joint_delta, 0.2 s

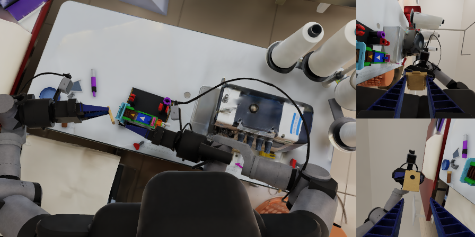R joints -30 -36 67 -101 -25 -12 -3, 292 145 224, 38 93 -2, 13 -8 -99, 50. L joints -23 50 -12 -54 135 95 108, 341 220 235, 13 -98 -13, 5 -13 99, 38. Camera 145 -1 1159, 18 0 -98, 0 -100 0

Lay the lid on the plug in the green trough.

R517518491513498485507501 L495500497503502502503462
